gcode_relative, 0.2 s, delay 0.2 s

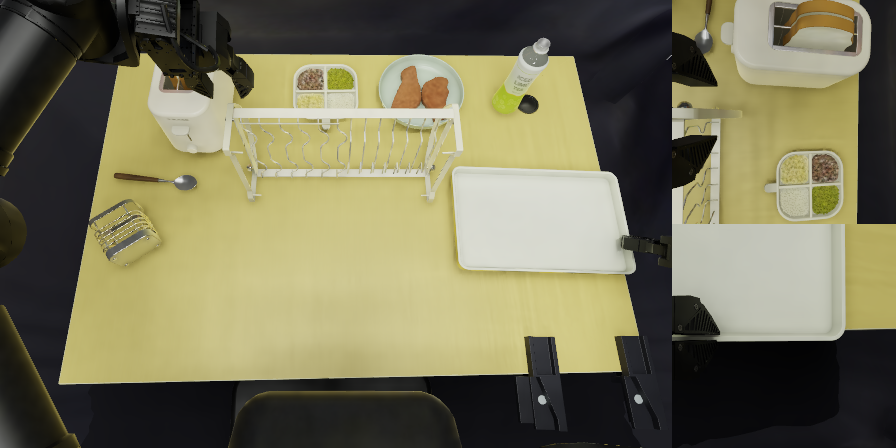R 393 -629 27, 40 3 -92, -2 -100 -4, 4. L 597 180 269, 21 0 -98, 0 -100 0, 47. Camera 152 -2 870, 32 -1 -95, 0 -100 1

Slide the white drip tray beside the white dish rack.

T1 G91 G1 X-11.7 Y25.9 Z1.1 A0.0 B0.1 C1.0 S0.0
T2 G91 G1 X0.0 Y0.0 Z0.0 A0.0 B0.0 C0.0 S48.1
